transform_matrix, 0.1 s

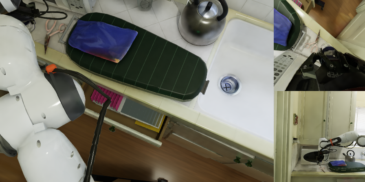R 649 417 125, 0 4 -100, -34 94 4, 50. Camera 171 -82 997, 28 3 -96, 12 -99 0
matrix: -0.941 -0.339 -0.001 0.649 -0.339 0.940 0.037 0.417 -0.012 0.035 -0.999 0.125; gripper: 0.050

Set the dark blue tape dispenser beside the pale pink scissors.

matrix: -0.949 -0.315 0.000 0.664 -0.315 0.949 -0.002 0.428 0.000 -0.002 -1.000 0.084; gripper: 0.010
